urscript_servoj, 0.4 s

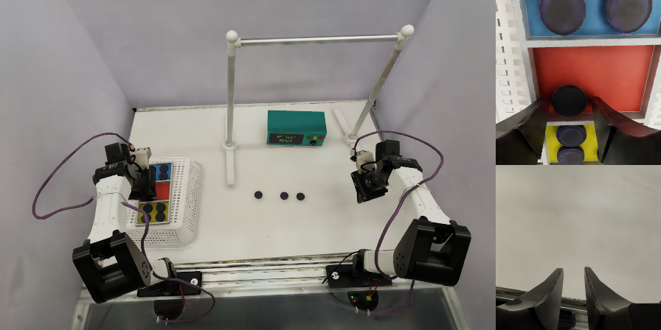R joints -12 78 55 -54 -7 -27, 233 -350 98, 23 7 -97, 27 -96 0, 22. L joints 17 78 61 -51 5 12, 267 380 127, 37 2 -93, 6 -100 1, 40. Camera -112 48 926, 52 -1 -86, -4 -100 -1
servoj([-0.2127, 1.3576, 0.9631, -0.9464, -0.1238, -0.4680]) # right
rq_move(190) # right
servoj([0.2982, 1.3677, 1.0666, -0.8973, 0.0911, 0.2170]) # left
rq_move(138) # left

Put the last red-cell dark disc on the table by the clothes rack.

rq_move(194) # right
servoj([0.2994, 1.3732, 1.0650, -0.8999, 0.0910, 0.2187]) # left
rq_move(145) # left
